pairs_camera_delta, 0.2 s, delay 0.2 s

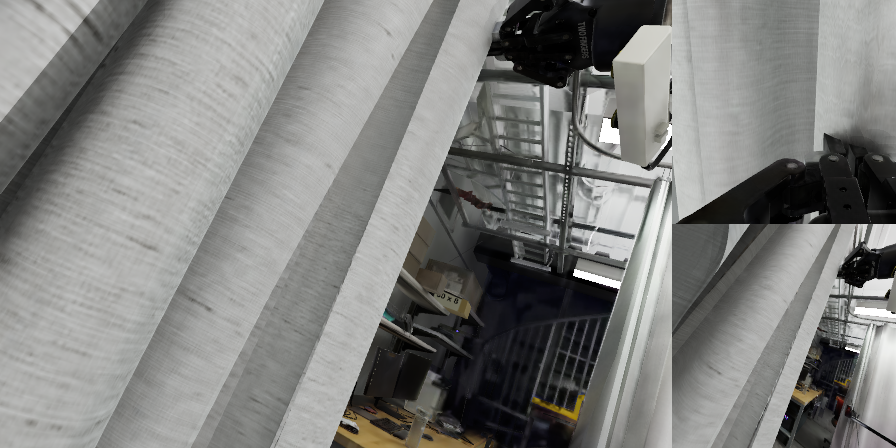R 162 -200 473, -76 -15 64, -52 -45 -73, 6. Camera 470, 41 -89 20

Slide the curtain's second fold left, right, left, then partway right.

position x=+6 y=-12 z=-19 rotation rx=+2.1 ry=+1.1 rz=+0.7 grip=-6
